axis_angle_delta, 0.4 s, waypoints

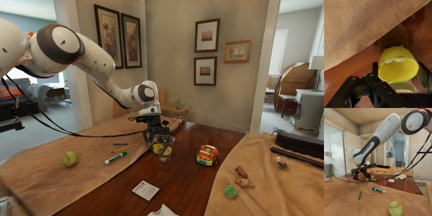R 658 116 34, -15 -39 -91, 94 -34 -1, 59. Camera 192 -445 445, 64 72 -27, 75 -66 -1

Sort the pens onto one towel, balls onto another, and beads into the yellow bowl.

position: 0.0 -0.3 -0.1; rotation: -0.92 -0.34 0.19 0.7; gripper: 2.0
